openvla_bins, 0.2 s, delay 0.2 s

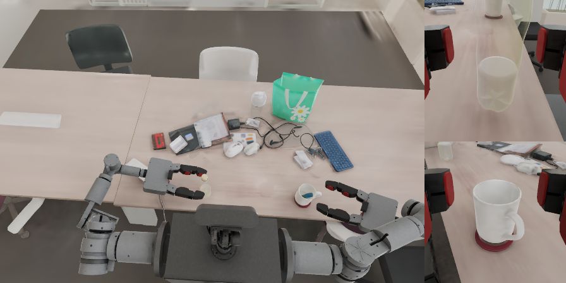R 540 263 1255, -82 -27 51, 51 -74 43, 106. L -51 218 1338, 97 20 13, -10 83 -55, 106. Camera 1364, 0 -54 -84

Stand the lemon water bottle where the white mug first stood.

128 128 128 128 128 128 254 127 129 128 128 128 128 255
